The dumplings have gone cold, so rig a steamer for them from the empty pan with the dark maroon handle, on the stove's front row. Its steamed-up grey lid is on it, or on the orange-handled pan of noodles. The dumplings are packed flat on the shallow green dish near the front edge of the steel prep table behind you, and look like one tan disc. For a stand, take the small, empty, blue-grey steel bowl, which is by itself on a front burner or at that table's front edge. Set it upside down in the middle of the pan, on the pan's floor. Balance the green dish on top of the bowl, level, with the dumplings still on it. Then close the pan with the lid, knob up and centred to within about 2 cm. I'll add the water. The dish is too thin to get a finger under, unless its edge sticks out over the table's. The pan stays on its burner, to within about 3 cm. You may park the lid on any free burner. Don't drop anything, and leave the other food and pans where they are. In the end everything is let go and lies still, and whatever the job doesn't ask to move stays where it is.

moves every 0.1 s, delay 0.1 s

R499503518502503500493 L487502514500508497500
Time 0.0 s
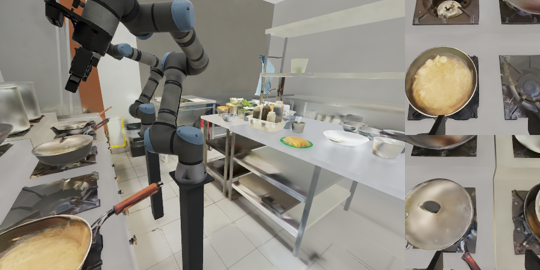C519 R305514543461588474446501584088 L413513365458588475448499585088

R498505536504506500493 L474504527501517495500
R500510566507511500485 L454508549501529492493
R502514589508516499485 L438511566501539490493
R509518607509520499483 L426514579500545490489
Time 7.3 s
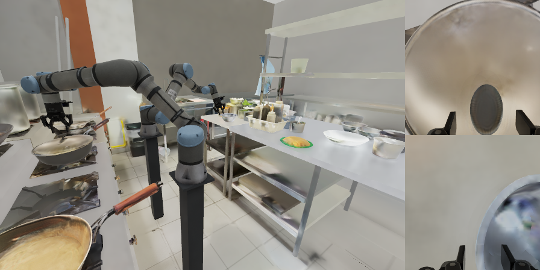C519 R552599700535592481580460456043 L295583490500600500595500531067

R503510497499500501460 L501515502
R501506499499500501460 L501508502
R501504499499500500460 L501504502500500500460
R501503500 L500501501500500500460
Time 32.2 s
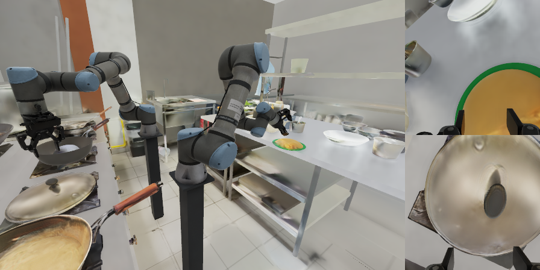C519 R343581410495600505446502416067 L640589525572555542508554416049

R514535479496511496500 L450510471542514494500
R508523489498506498500 L451512472543513495500
R504514495499503499500 L452516472544511496500
R502508498 L452519472546509497500
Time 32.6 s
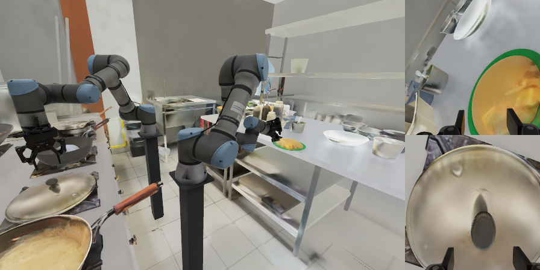C519 R347590403500600499436499423067 L628592519580535548502579439049

R501505500 L453527473548508499500
R501504500 L454534473550506500500
R501503501 L465540479543505500500
R500502501 L476545485536503500500
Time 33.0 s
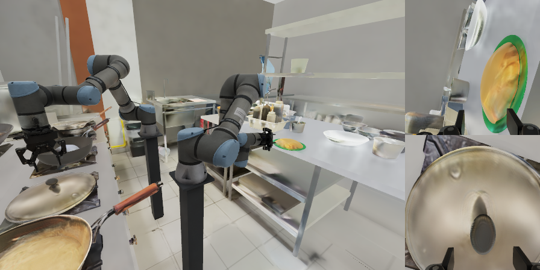C519 R347591403500600499435499424067 L617598513584514552501596474049

R500501501 L486536491525502500500
L493526495515501500500
L496515497508501500500
L498508499504500500500
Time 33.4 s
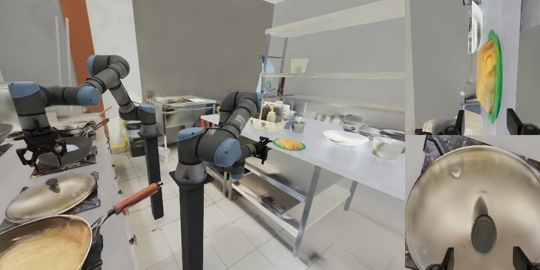C519 R347591403500600499435499424067 L613606510585501552500600497049

L499504500
hold
hold
hold
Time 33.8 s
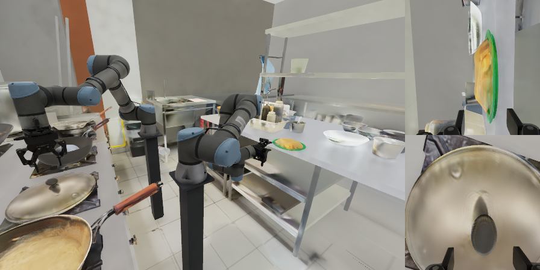C519 R347591403500600499435500424067 L612608510585500552500600500049

hold
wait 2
R498516498 L516504506
R496533497 L532509512
R496544496 L545512516
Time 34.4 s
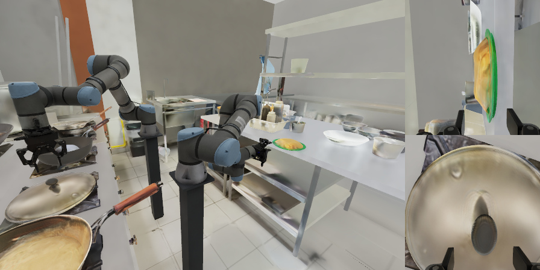C519 R347592403500600499436499424067 L613608510585500552500600500049

R496551498 L553514519
R498545499 L553512520
R499539500 L550510520
R499528500 L544507519
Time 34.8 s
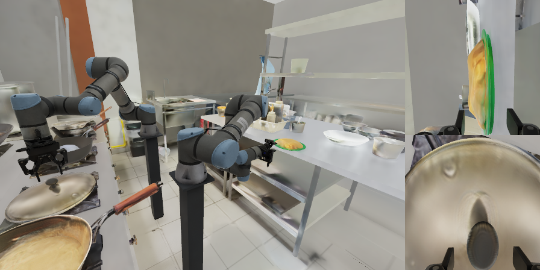C519 R346602402500600499436499424067 L624611515585500552500600500049

R499518500 L539504518
R499511500501501500460 L531502515500501501460
R500506500501501500460 L524501512500501501460
R500504500501501500460 L516500508500501501460
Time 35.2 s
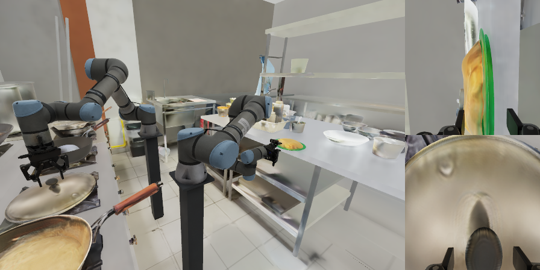C519 R346607402500600499436499424067 L633613519585500552500600500049

R500502500 L510499505
R500500500500500500460 L506499502500500500463
R500500500500500500462 L503499501500500500477
R500499500500500500466 L502499500500500499490
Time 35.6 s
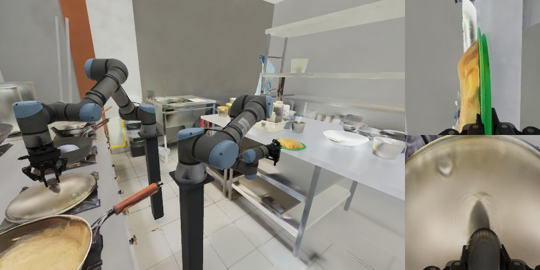C519 R346608402500600500435500424035 L636613521585501552499600500010

R500499500500500500466 L502499500500500499490
R500488500500500500466 L501497499500500499490
R500477500 L500495499
R498464503 L498487498502500497490
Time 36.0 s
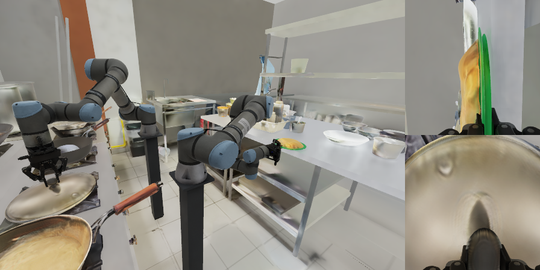C519 R346607402500600501435501424035 L637613521585500552500600499011

R495451505 L497479498503500495490
R482440521499503500490 L494464500503500496490
R469433537499506500490 L492451502503499496490
R455433557499509500490 L479433512502496498490
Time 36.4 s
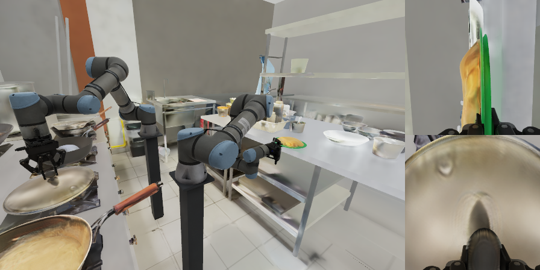C519 R344596405500600500434500425035 L637607521585497552503600501011

R446436574499511500490 L466418521501493499490
R441442587499513500490 L449411531501489499490
R439447595499514500490 L436408537500487500490
R440453602500515500490 L423412542500484500490
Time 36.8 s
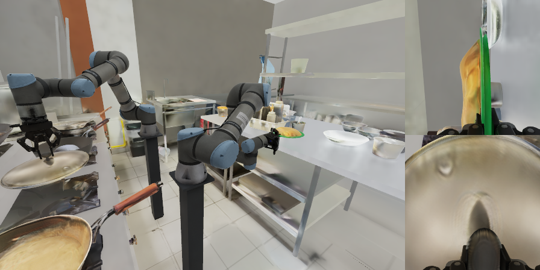C519 R333583420500600500428500430035 L630591525583495556504600503011

R441457606500515500490 L415416543500482500490
R444460610500516500490 L407421543500481500490
R446463612500517500490 L402425542500479500490
R449465614499518500490 L397429539500478500490
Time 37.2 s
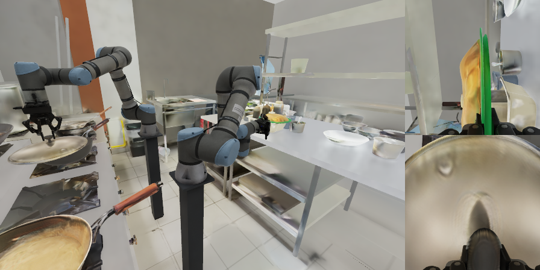C519 R318572444500600500420500440035 L611570536574495567504600503011

R451466615499519500490 L394433537500478500490
R452467615499520500490 L391436533500477500490
R453468616500521500490 L389438530500476500490
R452469616500522500490 L386441525500475500490
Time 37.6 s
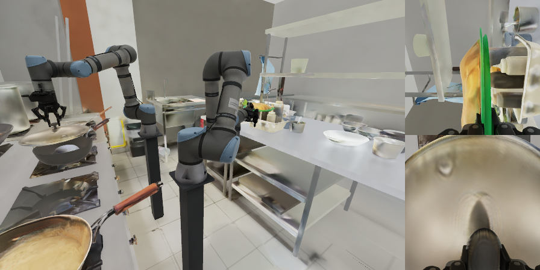C519 R305564471500600500412500453035 L586553545561495579503600504011

R451470615500524500490 L384443522500474500490
R449470614500525500490 L382445517500473500490
R446471613500527501490 L381447514500473500490
R443472612500528501490 L379450509500472500490
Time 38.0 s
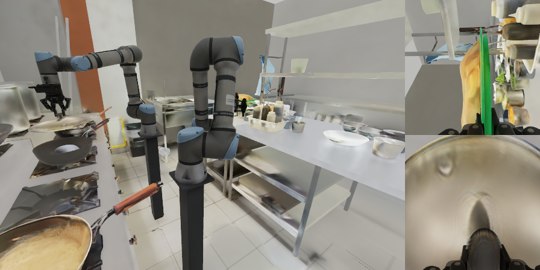C519 R293557499500600500404500471035 L559539552543495590502600504011

R440473611500529501490 L378452506499472500490
R437474610500530501490 L377455502499471500490
R435474609499530501490 L376457499499470500490
R436476608499530500490 L375460495500469500490
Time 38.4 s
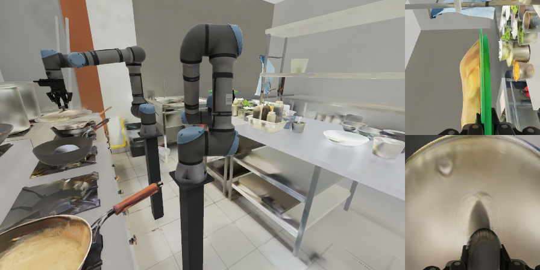C519 R279551525500600501400500495035 L530527554521496598501600504011

R437479608499529500490 L374463492500469500490
R449483590499524500490 L377468490500469500490
R460487572500519500490 L380472489500470500490
R475491547500512500490 L391477488500473500490
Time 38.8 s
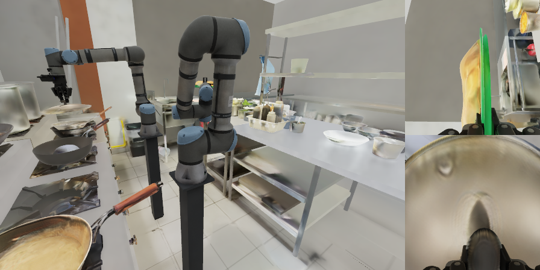C519 R263546552500600500402500520035 L497517553492496600500600504011

R485494528500507500490 L401482488499475500490
R492496515500504501490 L428488491499482500490
R496498507 L453492493500488500490
R498498504 L473495496500493500490
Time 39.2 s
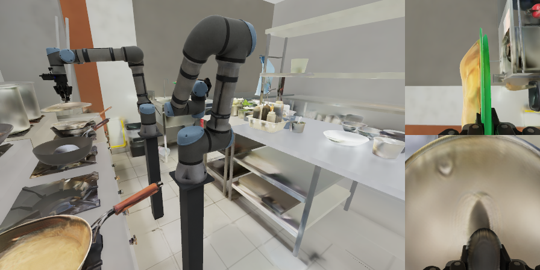C519 R259545558500600500403500526035 L477513551475496597500600504011

R499498502 L486498498500497501490
L493499499
L496500499
hold
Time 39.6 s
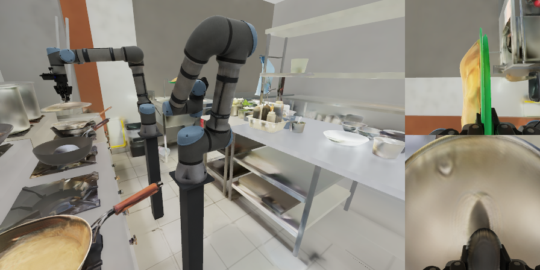C519 R259545559500600500404499527035 L472512550471496596499600504011

hold
hold
hold
hold
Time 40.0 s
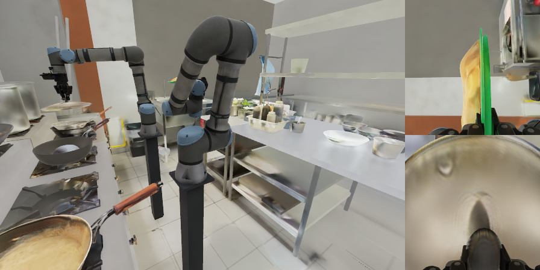C519 R259544559499600500404499527035 L472512550471496596498600504011

hold
L484499498500495499490
L466497496500491499490
L443496493500486499490
L425495491500482499490
L409497488500479500490
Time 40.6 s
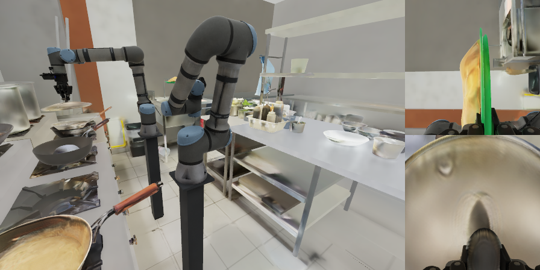C519 R259544559499600500404499527035 L465512549466496594499600504011

L397499485500477500490
L390503482500477500490
L386505480500477500490
L385510477500477500490
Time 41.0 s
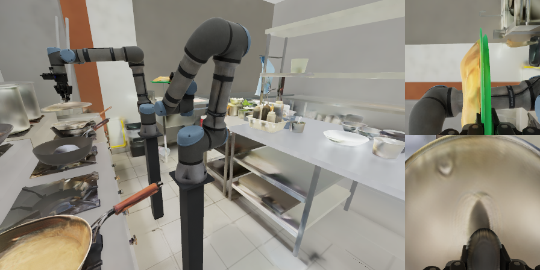C519 R259544559499600500404499527035 L442512546449496586498600503011

L385513475500478500490
L385517472500478500490
L386519469500479500490
L387522465500479500490
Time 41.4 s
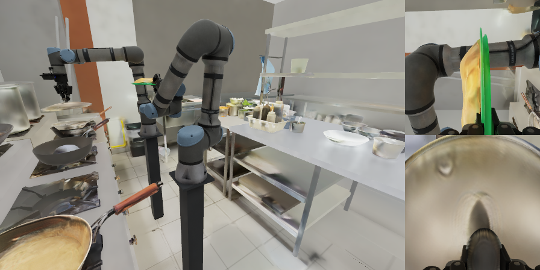C519 R259544559499600500404499527035 L415514541434496575498600503011

L389525462500480500490
L391528459500481500490
L393531456500481500490
L395534453500482500490
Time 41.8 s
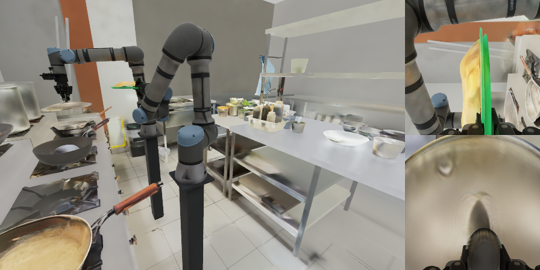C519 R259544559499600500404499527035 L386521531422496562497600502011

L397536450500482500490
L400539446500483500490
L403541444500483500490
L407544441500484500490
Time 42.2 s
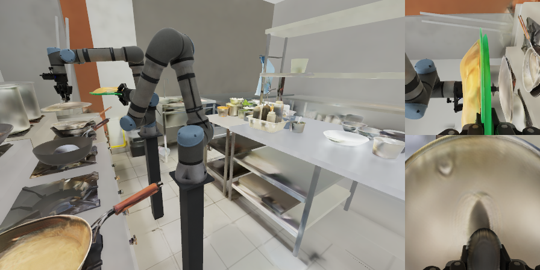C519 R259544559499600500404499527035 L364529521414497552497600502011

L409547438500484500490
L414552436500484500490
L417556434500485500490
L423563435500486500490
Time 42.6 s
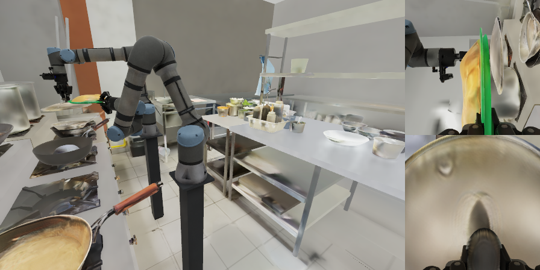C519 R259544559499600500404499527035 L342540507408497540497600502011

L428568435500486500490
L439574441500488500490
L448578447500490500490
L463574460500492500490
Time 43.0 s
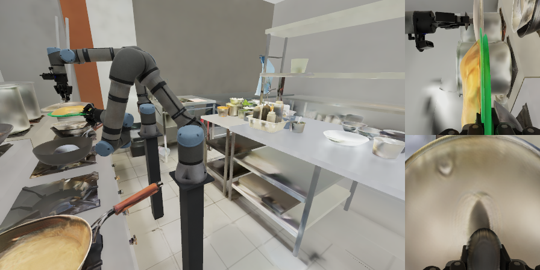C519 R259544559499600500404499527035 L325555492404497529497600501011

L474568472500495500490
L485549483500497500490
L492532490
L496518495
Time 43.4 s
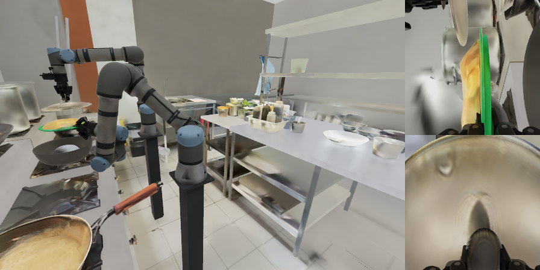C519 R259544559499600500404499527035 L318572484403497524497600501011

L497509497
L498505498
L498502499
hold
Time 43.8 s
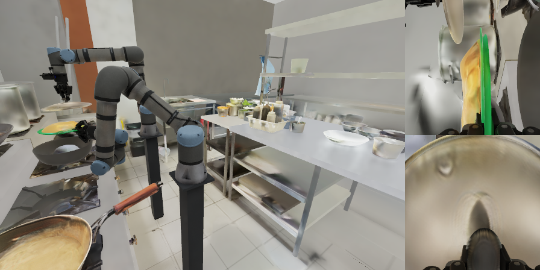C519 R259544559499600500404499527035 L317574483403497524497600501011

hold
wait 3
L500512500499499495490
L500523500498499491490
L501533501497499487490
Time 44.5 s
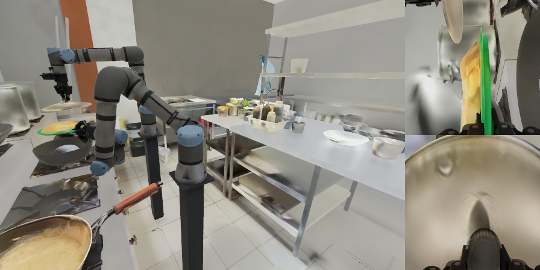C519 R259544559499600500404499527035 L317575483403498524498600501011

L501540502496500485490
L501541502496500484490
L501541502496500485490
L501534502497500488490
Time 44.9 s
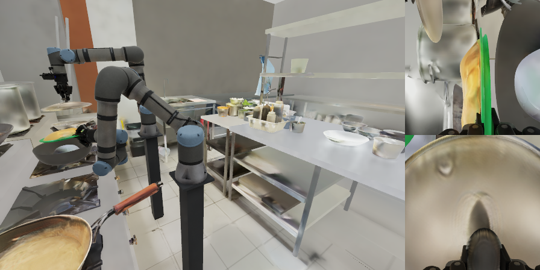C519 R259544559499600500404499527035 L317584483403510523509600498011

L502528502498500492490
L502522502499500495490
L502518502
L501511502499501495514
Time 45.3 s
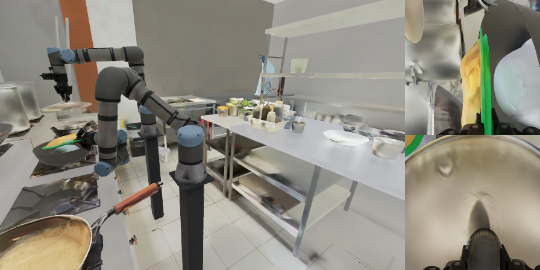C519 R259544559499600500404499527035 L317591483404518523517598496011

L500505502498501492500
L498502502497501487516
L498500502496500483516
L496499502495500481525
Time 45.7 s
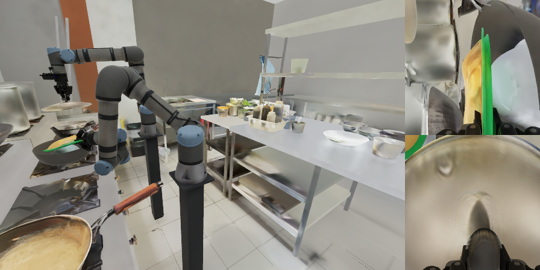C519 R259544559499600500404499527035 L316592484405523523522597495019

L495500502495500480515
L493498503495500480527
L492496504495500480526
L490497504495500480529
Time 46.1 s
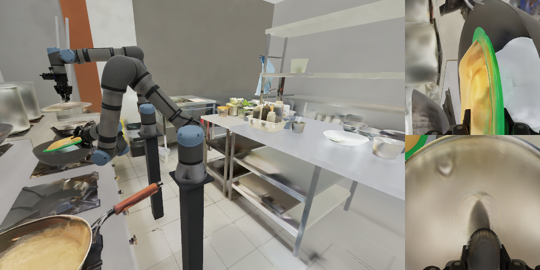C519 R259544559499600500404499527035 L315592484410539521538592491037

L489497505495500481525
L487500505495500481527
L486502505496500482523
L485504505496501482525
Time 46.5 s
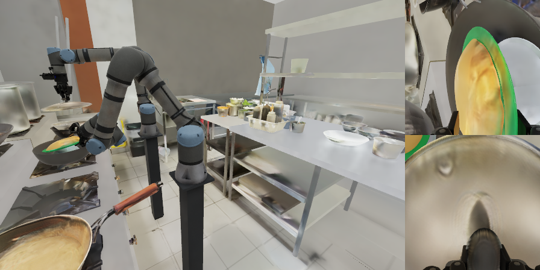C519 R259544559499600500404499527035 L311592485419555519554583487065

L484505505496501483521
L486506505496501484515
L488507505496500485512
L491508504496500486505
